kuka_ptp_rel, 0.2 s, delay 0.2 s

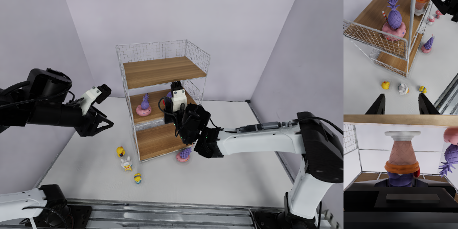R joints 66 105 71 42 45 -7, 318 26 330, 93 36 9, -36 93 -3, 34. L joints -41 52 70 -59 2 2, 193 229 321, 56 -50 -66, -69 -72 -4, 41. Camera -162 16 672, 75 0 -66, 3 -100 2

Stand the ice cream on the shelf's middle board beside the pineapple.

R: PTP_REL {A1 -0.34, A2 1.06, A3 0.58, A4 0.35, A5 -0.27, A6 -0.19}
R: GRIP(0.0)
L: GRIP(42.0)
